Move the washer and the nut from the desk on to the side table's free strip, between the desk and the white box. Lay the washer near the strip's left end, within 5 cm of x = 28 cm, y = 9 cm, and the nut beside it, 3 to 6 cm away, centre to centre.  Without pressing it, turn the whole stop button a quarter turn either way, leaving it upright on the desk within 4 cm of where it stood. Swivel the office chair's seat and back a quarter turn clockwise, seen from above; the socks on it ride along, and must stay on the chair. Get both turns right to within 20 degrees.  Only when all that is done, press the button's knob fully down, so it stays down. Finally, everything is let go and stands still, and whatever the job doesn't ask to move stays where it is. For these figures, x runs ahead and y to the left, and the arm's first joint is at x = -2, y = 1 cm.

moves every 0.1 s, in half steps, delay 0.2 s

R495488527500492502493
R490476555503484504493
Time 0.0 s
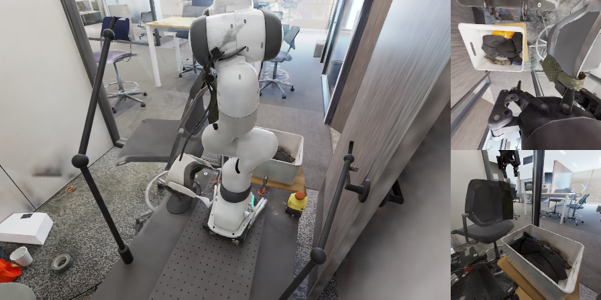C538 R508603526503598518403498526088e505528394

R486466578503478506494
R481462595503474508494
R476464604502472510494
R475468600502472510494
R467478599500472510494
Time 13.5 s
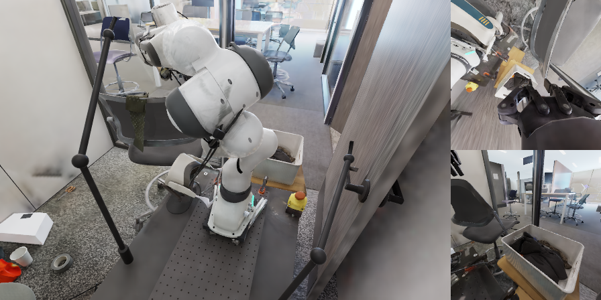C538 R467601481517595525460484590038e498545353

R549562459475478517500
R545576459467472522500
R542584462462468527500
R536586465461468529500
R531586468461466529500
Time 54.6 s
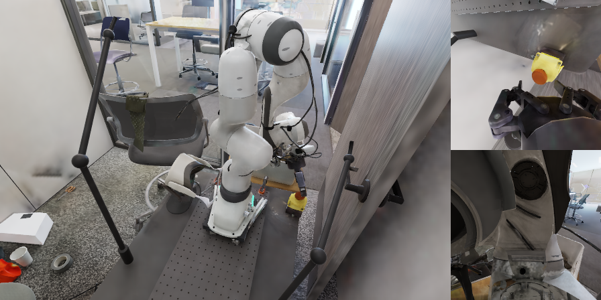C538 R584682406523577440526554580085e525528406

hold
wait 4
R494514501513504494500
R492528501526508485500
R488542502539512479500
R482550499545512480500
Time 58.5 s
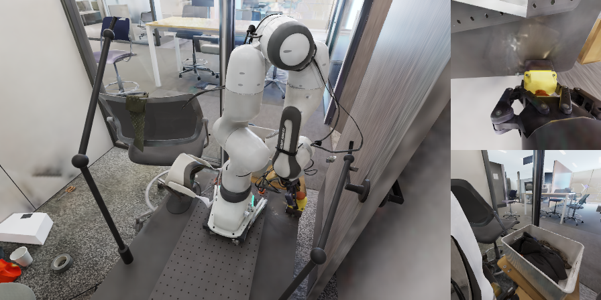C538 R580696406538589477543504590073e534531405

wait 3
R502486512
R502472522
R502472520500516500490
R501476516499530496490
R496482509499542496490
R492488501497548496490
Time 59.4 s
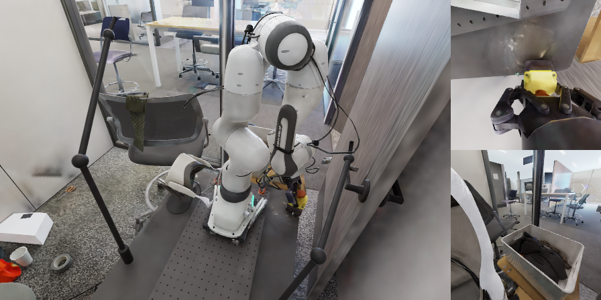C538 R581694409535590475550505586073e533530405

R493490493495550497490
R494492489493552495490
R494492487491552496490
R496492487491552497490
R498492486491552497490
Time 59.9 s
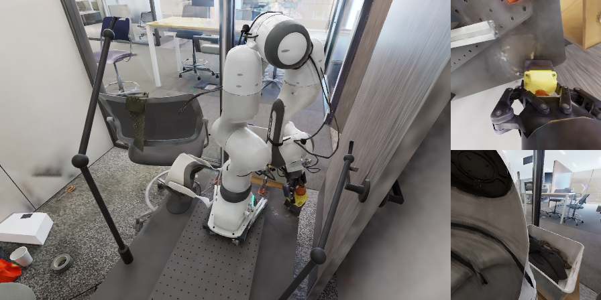C538 R581693411526591467574503567073e531530405

R498494486492552499490
R497494484490552500490
R495496485490552500490
R493500485488552502490
R491502483488552502490
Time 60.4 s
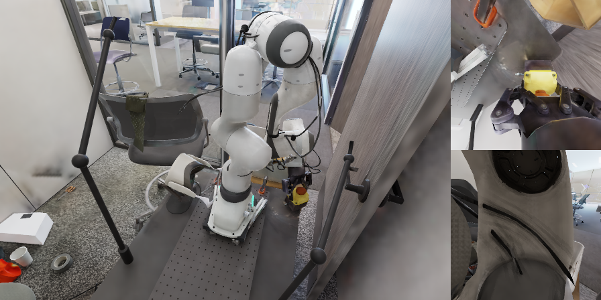C538 R581692411512591461594502534073e532530407

R489502484489552504490
R489502486489554504490
R489502486489556504490
R488502488489556504490
R486502488489556504490
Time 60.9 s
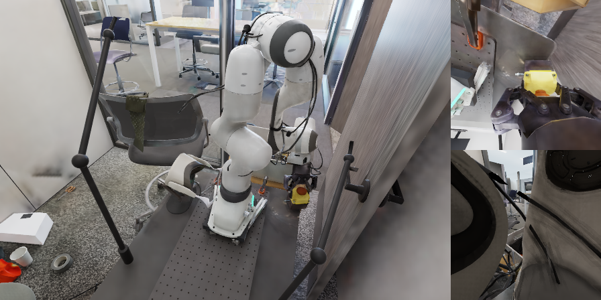C538 R581692411499592460600503504073e533531409

R484500489489556504490
R484506489487554504490
R482512489487554506490
R481512487489538506490
R483514485489524506490
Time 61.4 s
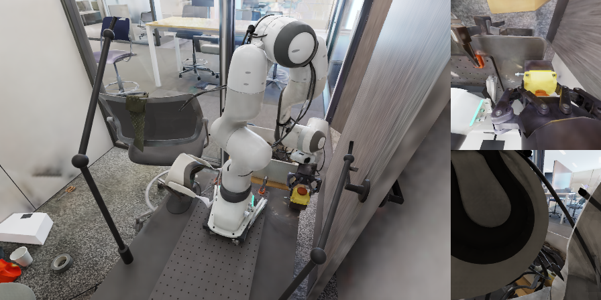C538 R582692411485592463595504470073e536532411

R481514485489512506490
R481512485489508506490
R481512487491506506490
R484508489493506505490
R484506491493504505490
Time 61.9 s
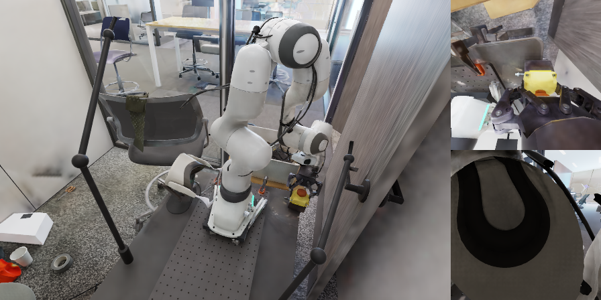C538 R581695410480591463592504460073e540533414

R484504493493504505490
R484502493495504505490
R484502493495504505490
R484502493495504505490
R484502493495504505490
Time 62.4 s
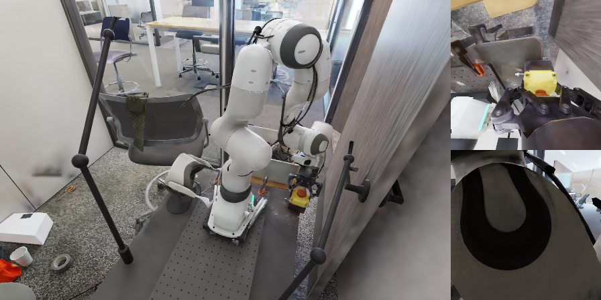C538 R581695410480591463591504459073e541534415

R487502494494502503490
R492500499
hold
hold
hold
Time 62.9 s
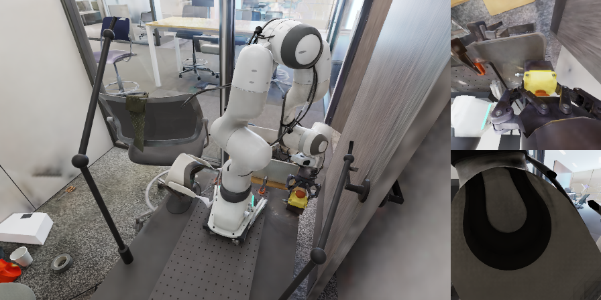C538 R579696409477589461590505457073e541534415

hold
hold
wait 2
R502500500500500500516
R504500499500500500516
R504500499500500500516
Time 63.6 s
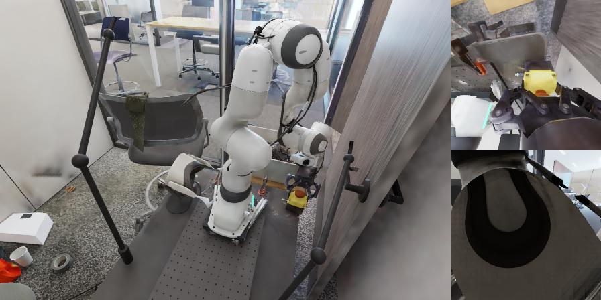C538 R579696409477589461590505457073e541534416

R502500500500500500509
hold
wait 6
R502478502496500501500
R503456504492498499500
R503434504490498500494
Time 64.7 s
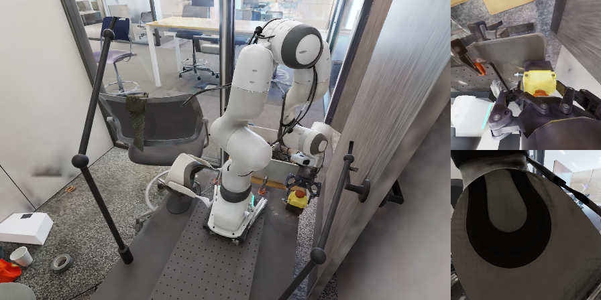C538 R579695409477589460590505457088e540534415

R500418502489498498494
R496410499489498496487
R493408493491498496492
R491418496495498497468
R491428497499498496475
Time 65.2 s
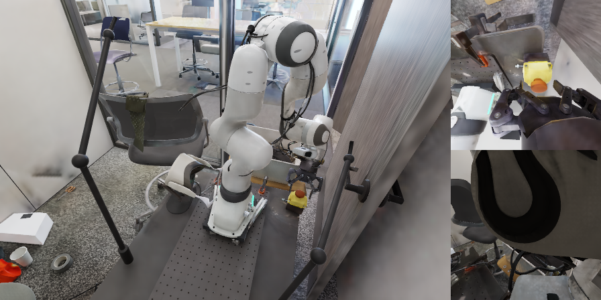C538 R579684408476584452591502458074e534531412

R494452499501498496460
R494470499501498496460
R492486499502498498460
R489494498502498498460
R490496500502498498468
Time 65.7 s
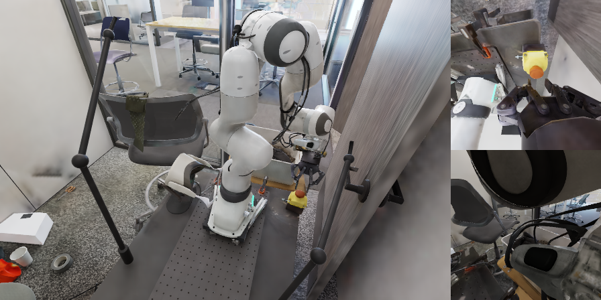C538 R580676408476584451591501458038e527529406

R490496500502498498478
R492494501504498497488
R494494501
R498496500
hold
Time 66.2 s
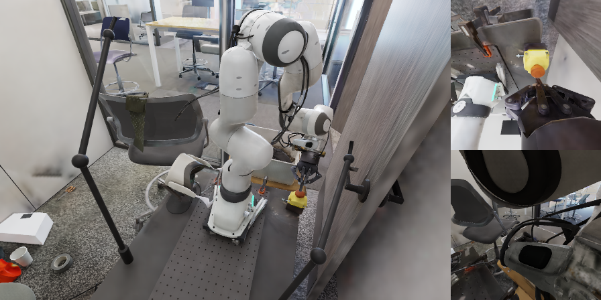C538 R578676408477584450591500459000e526529405

hold
R502504500
R504504499
R504504499
R504504499
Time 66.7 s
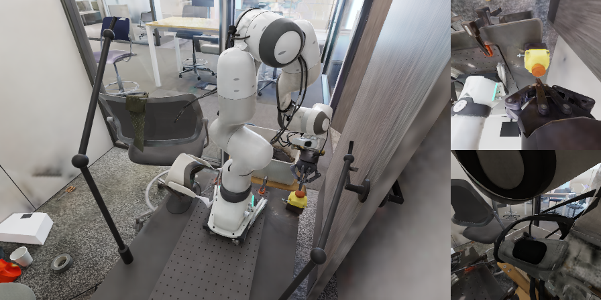C538 R578675408478585451591500458000e524528403

R504504499
R504504499
R504504499
R504504501
R502504502
R502504500
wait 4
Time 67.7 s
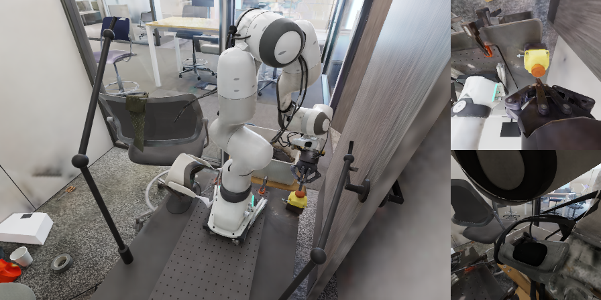C538 R578675408478585452591500459000e524528404

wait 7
R500506500
R500514498
R500518500
R500520500
R500520500
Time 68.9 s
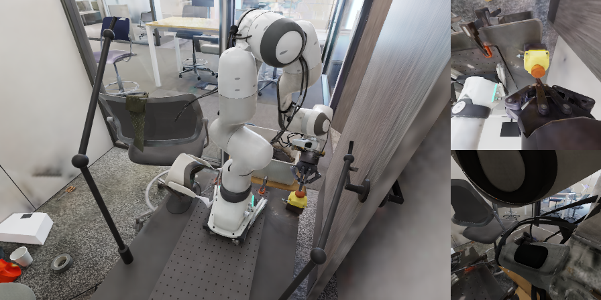C538 R578676408478585452591500459000e526529405

R500518500
R502516500
R502514500
R502512500
R502512502
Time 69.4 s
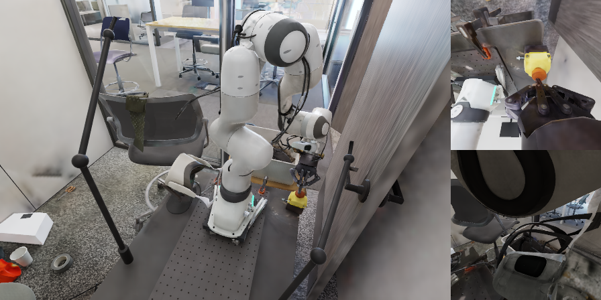C538 R578680408477584451591501459000e528529407

R500510502
R500510502
R500508502
R500506502
R500506502
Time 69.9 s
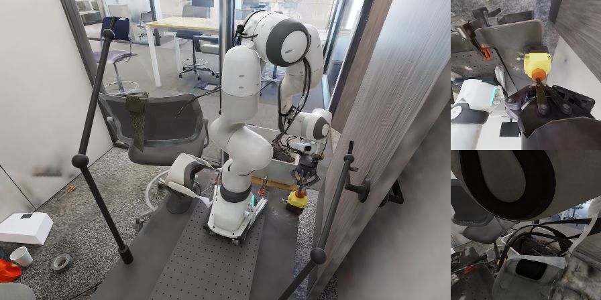C538 R578680408477584451591501459000e529529408

R500506502
R500506502
R500504500
hold
hold
hold
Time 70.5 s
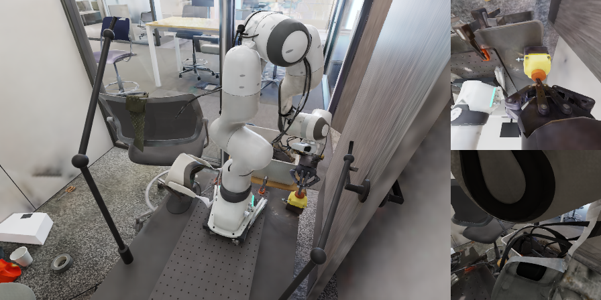C538 R579681408478584451591500459000e529530408

R498486500500500500514
R498470502500500500507
R499452508500500500540
R498434513500500502533
R498414521498500502540
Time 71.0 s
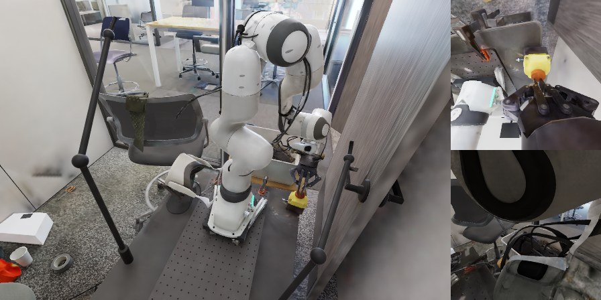C538 R579680408478585452591500458013e528529407

R497402529500500502540
R491418528501500504540
R484440521503500506540
R480460512501500506538
R477472506501500508529
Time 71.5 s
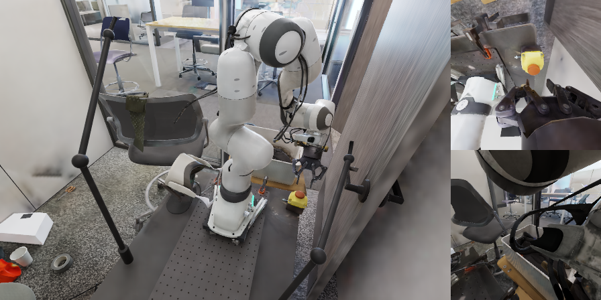C538 R582670411480585451591497458060e523528403

R477476506501500508520
R479476506501498508510
R483478507501498506500
R489482504
R494488503
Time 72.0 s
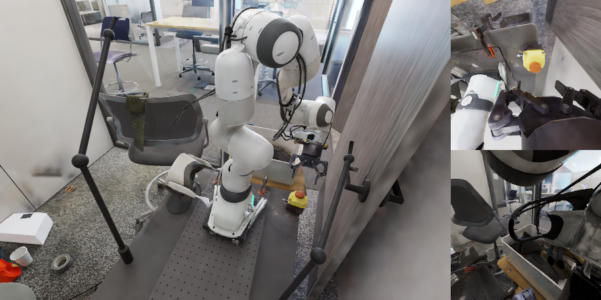C538 R580668412478584451591500458088e521528401

R498496500
hold
R498504498
R498506498
R498506498
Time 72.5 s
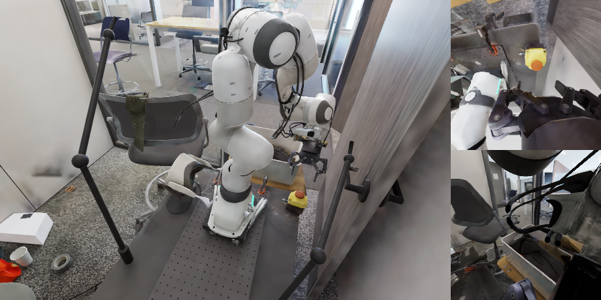C538 R579666412477584451591501459088e519528400

R500506498
R500504498
R502504500
R502504500
R502504500
R502504500
R502504500
R502502500
R504502501
R504502501
R504502501
R504500501
R504500501
R504500501
hold
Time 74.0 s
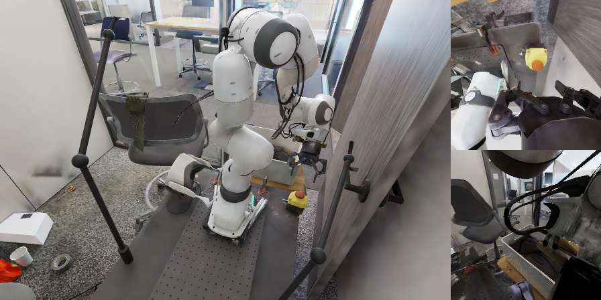C538 R579667412477584451591501459088e520528400

done
